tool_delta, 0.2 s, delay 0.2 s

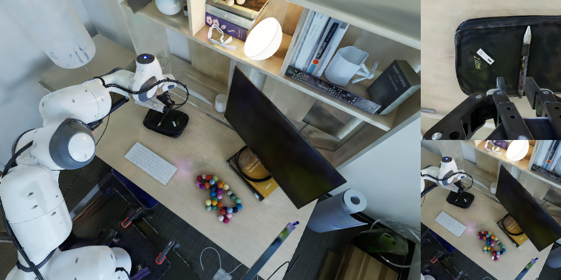R -233 944 656, 2 100 1, -92 2 39, 28. Camera 1076, 0 89 45, 100 0 0

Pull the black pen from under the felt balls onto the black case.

R541488473499502498501
